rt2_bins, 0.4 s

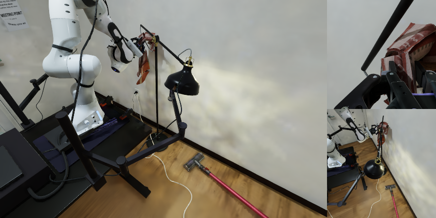R 645 151 272, 94 6 33, 31 -55 -78, 32. Camera -330 -782 710, 61 45 -65, 60 -80 0

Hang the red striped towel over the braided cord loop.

0 136 119 133 114 100 130 255
